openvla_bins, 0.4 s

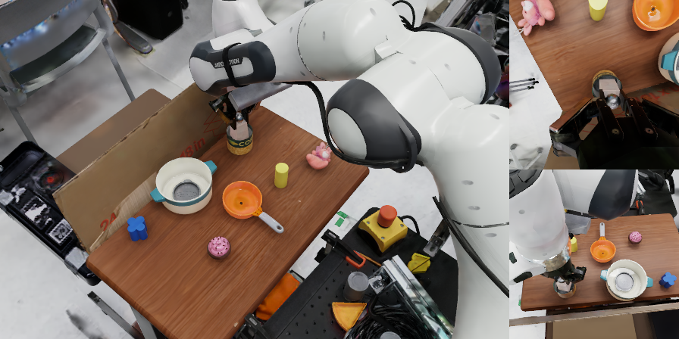R -36 -114 1179, 1 61 79, -84 43 -33, 29. Camera 954, 0 -61 -79

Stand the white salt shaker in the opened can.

128 133 134 128 128 128 1
